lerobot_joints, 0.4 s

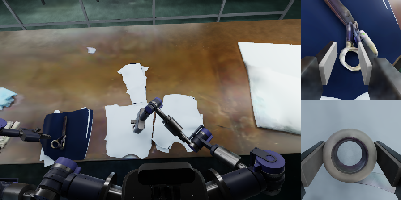R joints 148 -108 -110 -52 24 92 -34, 440 160 72, 5 38 -93, 99 -13 0, 57. L joints 103 29 -115 -65 -97 88 50, 383 781 94, 18 -55 -81, -55 -74 38, 27. Camera -100 32 1253, 55 1 -83, -3 -100 -3
{"right_j1.pos": 148.5, "right_j2.pos": -107.9, "right_j3.pos": -110.3, "right_j4.pos": -52.3, "right_j5.pos": 24.0, "right_j6.pos": 92.4, "right_j7.pos": -34.5, "right_grip.pos": 63, "left_j1.pos": 102.7, "left_j2.pos": 29.4, "left_j3.pos": -115.1, "left_j4.pos": -65.5, "left_j5.pos": -97.5, "left_j6.pos": 87.9, "left_j7.pos": 50.0, "left_grip.pos": 30}

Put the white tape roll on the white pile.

{"right_j1.pos": 150.3, "right_j2.pos": -109.7, "right_j3.pos": -112.5, "right_j4.pos": -42.6, "right_j5.pos": 24.9, "right_j6.pos": 84.4, "right_j7.pos": -34.3, "right_grip.pos": 51, "left_j1.pos": 102.7, "left_j2.pos": 29.7, "left_j3.pos": -114.9, "left_j4.pos": -65.6, "left_j5.pos": -97.4, "left_j6.pos": 87.7, "left_j7.pos": 50.2, "left_grip.pos": 28}
